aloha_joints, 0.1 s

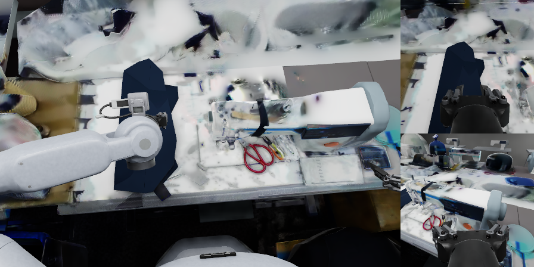R joints -130 50 110 121 52 -35 -54, 304 -456 252, 78 29 -56, 36 -93 1, 90. L joints 131 43 -92 -121 -146 4 -65, 508 133 169, 58 -1 -82, -1 -100 1, 45. Camera 118 27 972, 37 -3 -93, -9 -100 0
[2.286, 0.757, -1.603, -2.111, -2.543, 0.076, -1.139, 0.50, -2.277, 0.868, 1.916, 2.120, 0.906, -0.614, -0.939, 1.00]

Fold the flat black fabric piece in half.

done
